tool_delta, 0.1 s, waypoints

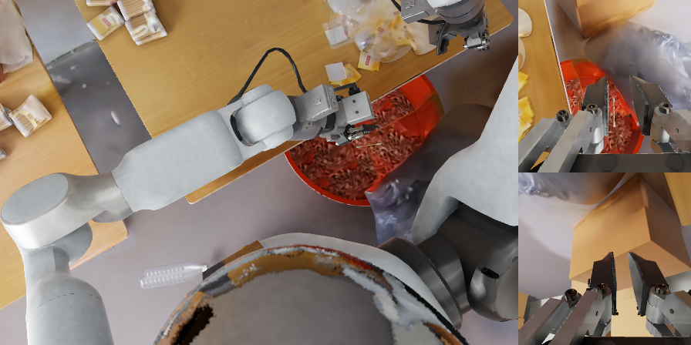R 463 853 448, 61 79 0, 3 -3 100, 14. L 229 874 291, 77 62 17, 21 1 -98, 21. Camera 1006, 0 98 21, 100 0 0

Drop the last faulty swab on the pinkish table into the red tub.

R500499500500500500501 L505500493500501500531
